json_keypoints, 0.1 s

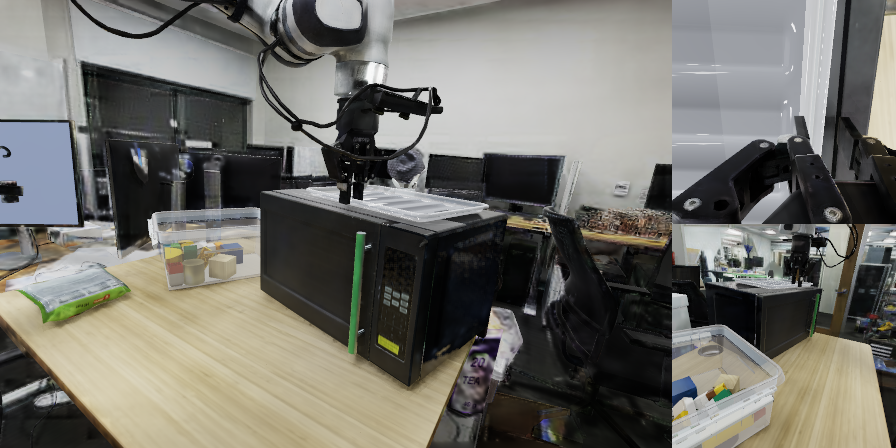R 631 -256 275, 0 1 -100, -98 21 0, 28. Camera 141 -573 363, 79 56 -23, 59 -81 6
{"arm": {"points": [630.7, -257.8, 395.1, 654.0, -261.3, 275.1, 607.5, -251.3, 275.1]}}

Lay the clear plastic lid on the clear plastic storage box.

{"arm": {"points": [632.5, -258.0, 394.7, 641.9, -259.9, 274.7, 622.1, -255.7, 274.8]}}
